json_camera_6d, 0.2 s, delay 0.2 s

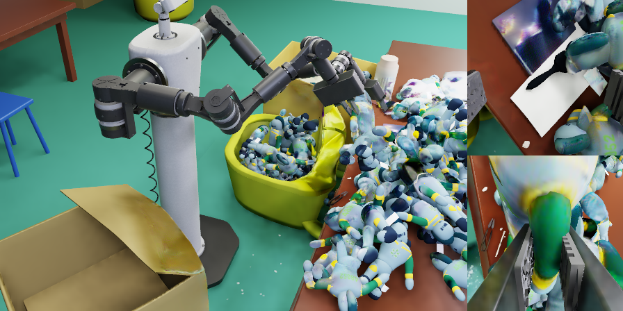R 398 -146 1595, 59 67 45, 74 -23 -63, 15. L 603 -206 2022, 59 64 49, 50 18 -85, 80. Camera 1767, 0 -83 -56
{"right": {"position": [0.398, -0.146, 1.595], "rotation": [0.318, -0.705, 0.634, 0.745, -0.228, -0.627], "gripper": 0.015}, "left": {"position": [0.603, -0.206, 2.022], "rotation": [0.633, -0.743, 0.218, 0.503, 0.181, -0.845], "gripper": 0.080}}

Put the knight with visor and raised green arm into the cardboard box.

{"right": {"position": [0.337, -0.170, 1.526], "rotation": [0.450, -0.677, 0.582, 0.681, -0.162, -0.714], "gripper": 0.000}, "left": {"position": [0.603, -0.206, 2.022], "rotation": [0.633, -0.743, 0.218, 0.503, 0.181, -0.845], "gripper": 0.080}}
